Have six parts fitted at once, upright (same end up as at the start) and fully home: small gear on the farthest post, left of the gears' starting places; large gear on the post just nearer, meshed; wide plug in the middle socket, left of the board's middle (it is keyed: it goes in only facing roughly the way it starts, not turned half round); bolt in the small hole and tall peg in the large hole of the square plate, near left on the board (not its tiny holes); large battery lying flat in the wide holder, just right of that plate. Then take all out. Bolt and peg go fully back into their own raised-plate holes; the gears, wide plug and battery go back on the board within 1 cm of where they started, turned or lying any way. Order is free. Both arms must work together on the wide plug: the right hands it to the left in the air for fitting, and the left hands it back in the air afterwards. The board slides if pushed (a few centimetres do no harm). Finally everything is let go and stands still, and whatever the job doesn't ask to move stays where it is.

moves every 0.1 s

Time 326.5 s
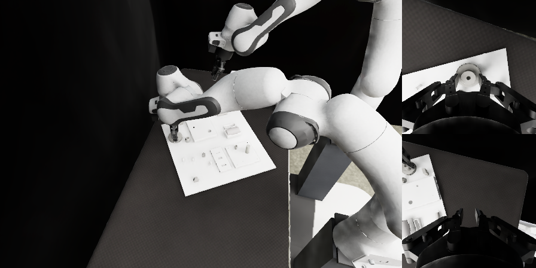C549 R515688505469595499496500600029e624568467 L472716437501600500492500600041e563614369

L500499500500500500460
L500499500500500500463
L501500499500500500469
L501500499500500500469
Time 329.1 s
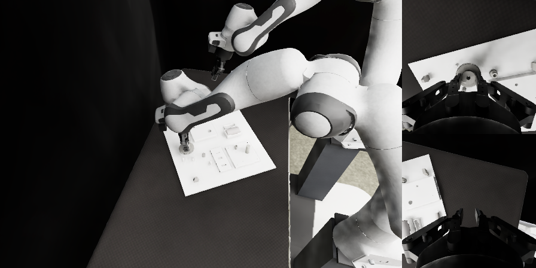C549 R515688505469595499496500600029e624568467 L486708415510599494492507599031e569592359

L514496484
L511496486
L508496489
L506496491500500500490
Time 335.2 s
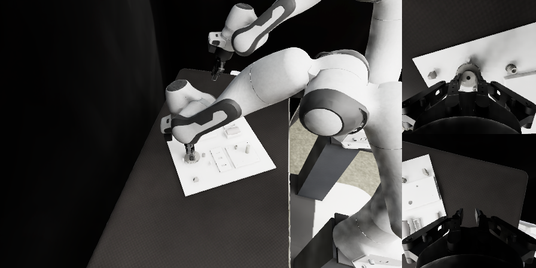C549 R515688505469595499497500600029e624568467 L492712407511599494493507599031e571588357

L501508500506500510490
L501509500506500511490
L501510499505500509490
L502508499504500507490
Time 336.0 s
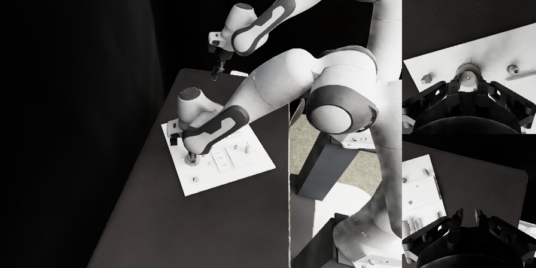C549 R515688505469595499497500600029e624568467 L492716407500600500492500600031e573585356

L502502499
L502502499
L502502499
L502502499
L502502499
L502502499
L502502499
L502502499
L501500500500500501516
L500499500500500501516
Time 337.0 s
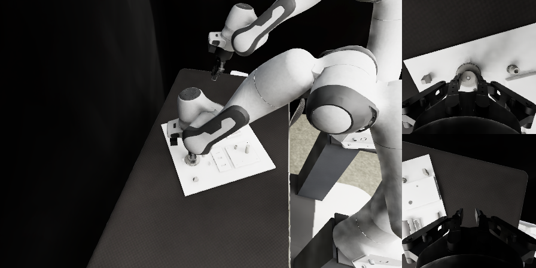C549 R515688505469595499497500600029e624568467 L492716407500600501492499600034e573585356

L500490500500499501516
L502482500500499500510
L501476510499495499500
L499472521499492499500
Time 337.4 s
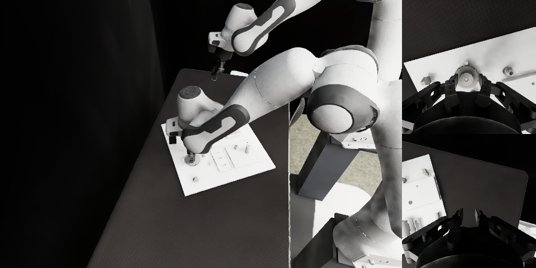C549 R515688505469595499496500600029e624568467 L490714408498600502492498600047e574585356

L498476533498488498500
L498483541498487497500
L497491541498487496500
L497498531498489496500
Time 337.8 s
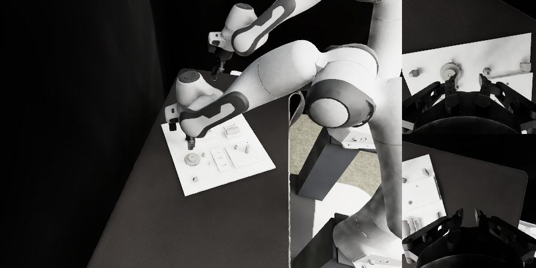C549 R515688505469595499496500600029e624568467 L488707421497600503481497598047e575586360

L495504524497490496500
L495507518497491496500
L495506516497491496500
L497504515497492497500
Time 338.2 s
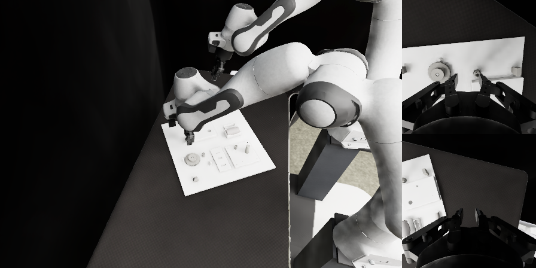C549 R515688505469595499496500600029e624568467 L487709426498600502476497597047e573591364

L498502513497493497500
L499501511497494497500
L500500509498494497500
L500500508498494497500
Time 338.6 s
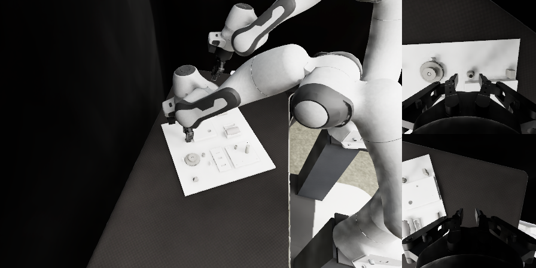C549 R515688505469595499496500600029e624568467 L485710431497600502471497596047e572594367

L501500507498494497500
L501500505497495496500
L502500503497496496500
L503499500497496497500
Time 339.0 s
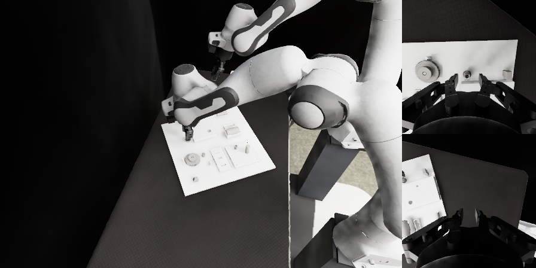C549 R515688505469595499496500600029e624568467 L484711434498600502470497595047e572596368

L503498498498497497500
L504498497498497497500
L504497497498497497500
L504498498498497498500
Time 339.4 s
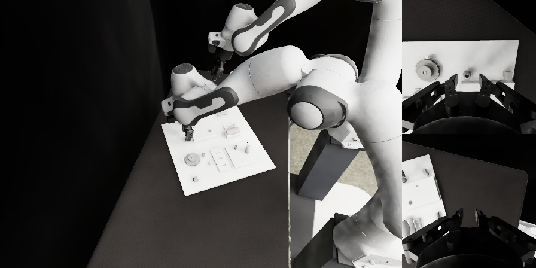C549 R515688505469595499496500600029e624568467 L485711433499600501468499595047e571597368

L503498498
L502500499
hold
hold
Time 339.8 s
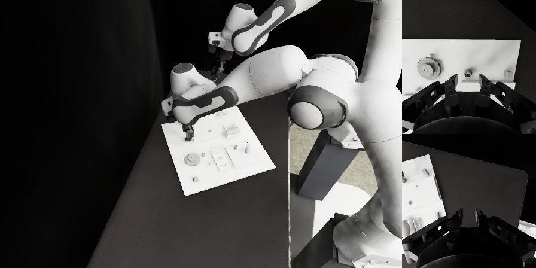C549 R515688505469595499496500600029e624568467 L485711433500600500466500594047e571597368

hold
hold
L500503499500501500484
L500506499500501500484
L500509499500501500486
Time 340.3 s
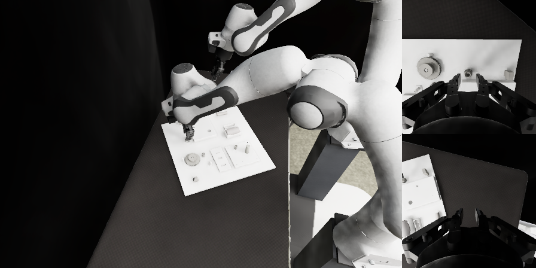C549 R515688505469595499496500600029e624568467 L486711433501600500466500594033e571597368

L500511499500501500495
L500511499
L499511500
L498507501
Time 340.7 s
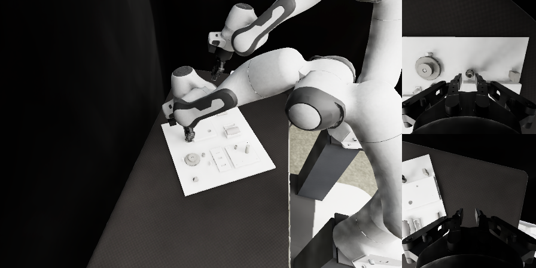C549 R515688505469595499496500600029e624568467 L487714432502600499466502594031e571598369

L497504502
L496502502
L495501503
L496501502
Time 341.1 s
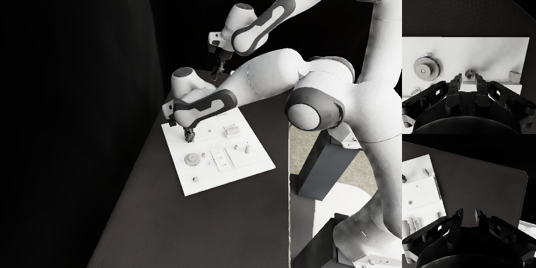C549 R515688505469595499496500600029e624568467 L486715433501600500466501594031e571598369

L497501501
hold
hold
hold
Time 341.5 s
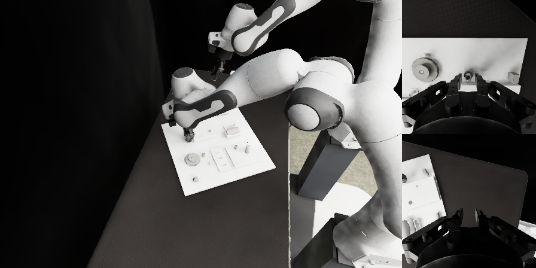C549 R515688505469595499496500600029e624568467 L486715433500600500466500594031e571599369

hold
hold
L500500499500500500469
L500500499500500500469
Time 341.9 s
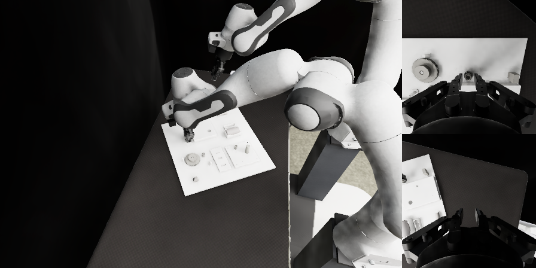C549 R515688505469595499496500600029e624568467 L486715433500600500467500594028e571599369

L500500499500500500472
L501500500500500500481
L501500500500500500486
L501500500500500500486
L501500500500500500486
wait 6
L501495500
L501490500
L501481499
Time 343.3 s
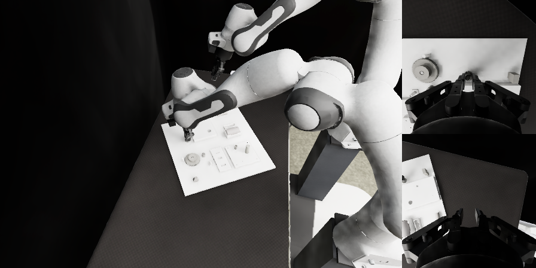C549 R515688505469595499496500600029e624568467 L485715433500600500467500594014e571598369

L501473499499499499490
L500469488498498497490
L500468475497496495490
L498476461496494493490
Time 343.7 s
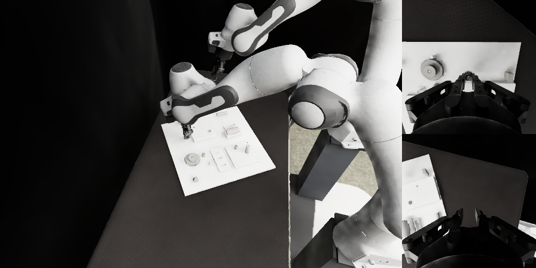C549 R515688505469595499496500600029e624568467 L484709430501600499466501594014e571596367

L497483453496494492490
L498490453496494492490
L502494465498495493490
L505496472499496494490
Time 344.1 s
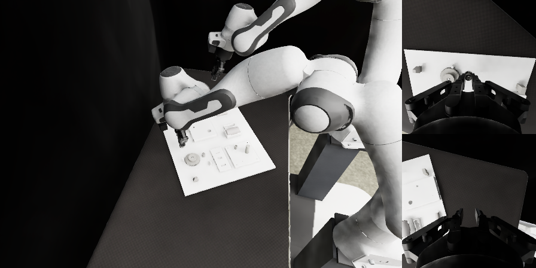C549 R515688505469595499496500600029e624568467 L480707418505600495461506592014e570594364

L508496478499497494490
L509496479499497494490
L508495481499498494490
L508494483500498495490
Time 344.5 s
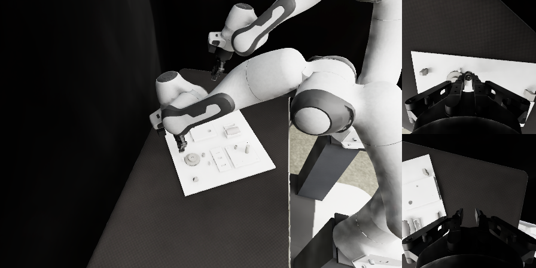C549 R515688505469595499496500600029e624568467 L480708412507600494459509591014e569594362

L507493485500498495490
L508493486500498495490
L508493487500498495490
L508493488500498495490
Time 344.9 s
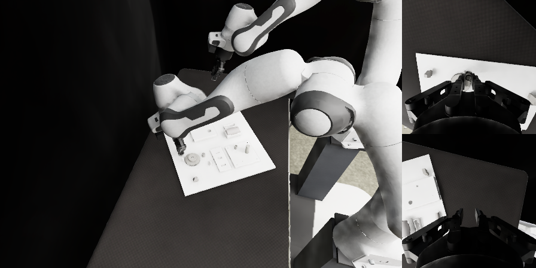C549 R515688505469595499496500600029e624568467 L480708409509599493458510590014e569594361

L508493489500498495490
L508493492500499496490
L508493495501499496490
L508492497501499497490
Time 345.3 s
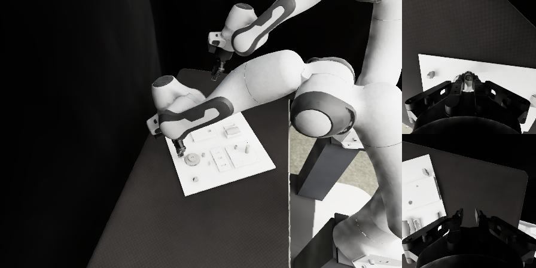C549 R515688505469595499496500600029e624568467 L479709407510599493457511590014e569594361

L509492497501499497490
L509492497501499497490
L509492497501499497490
L507493497501499497490
L505495497
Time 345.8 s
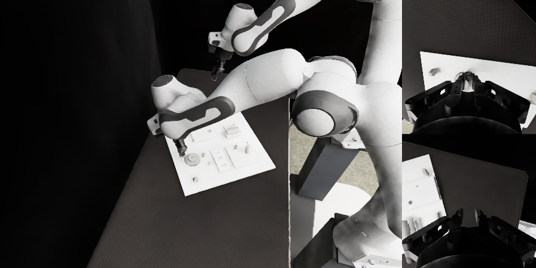C549 R515688505469595499496500600029e624568467 L481707407512599494457511590014e569593360

L503497498
hold
hold
L500502501
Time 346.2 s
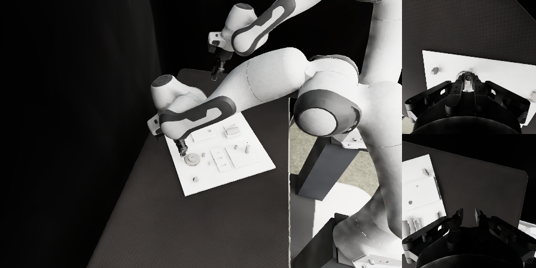C549 R515688505469595499496500600029e624568467 L482706406513599494457511589014e569592360

L499502501
L499501502
L498501502
L498501502
L498501502
L498501502
L498501502
L498501502
L498501502
L498501502
L498501502
L498501502
L499501501
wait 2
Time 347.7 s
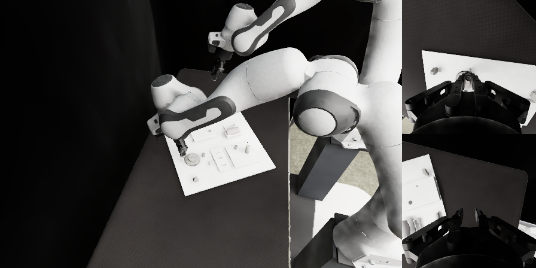C549 R515688505469595499496500600029e624568467 L482706407513599494457511589014e569592360

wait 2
L499502500
L499504500
L499506500
L499507500
L499507500
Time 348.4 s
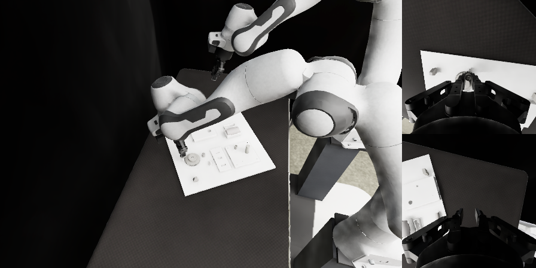C549 R515688505469595499496500600029e624568467 L482708407513599494457512589014e569593360

L499507500
L498506500
L497506501
L496505502
